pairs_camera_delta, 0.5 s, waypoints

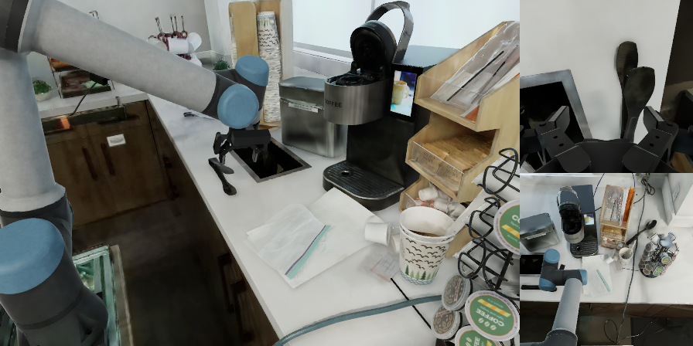R -60 -38 928, -16 67 73, -95 9 -28, 85. Camera 488, -8 -87 -48

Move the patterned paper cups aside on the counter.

position x=+106 y=+64 z=-155 rotation rx=+17.3 ry=+33.4 rz=+10.7 grip=+1
